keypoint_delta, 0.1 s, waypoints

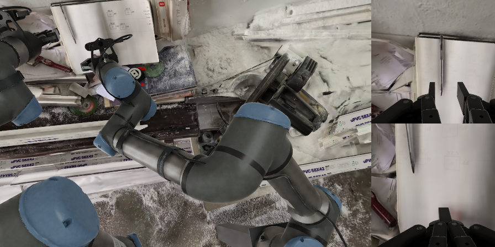R -266 881 523, -45 63 64, 88 19 43, 0. L -368 748 526, 16 62 77, 96 -28 3, 29. Camera 1021, 6 95 31, 100 -7 0

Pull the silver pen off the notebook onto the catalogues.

R499500501498501497506502501 L512553564505500500496503500
